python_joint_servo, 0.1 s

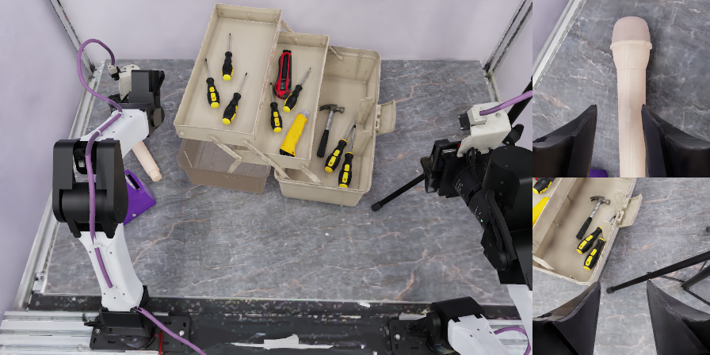R joints 10 40 57 -37 1 0, 248 -255 306, 92 17 -34, 18 -98 0, 46. L joints 0 113 78 -13 -36 -14, 476 394 86, 54 58 -62, 54 -79 -27, 40. Camera -169 17 962, 50 3 -87, 2 -100 -3
right.servo_j([0.182, 0.702, 0.996, -0.640, 0.009, 0.006])
right.gripper.move(0.046)
left.servo_j([-0.007, 1.980, 1.358, -0.232, -0.624, -0.238])
left.gripper.move(0.040)

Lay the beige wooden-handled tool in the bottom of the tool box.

left.servo_j([-0.008, 1.987, 1.333, -0.199, -0.624, -0.238])
left.gripper.move(0.055)
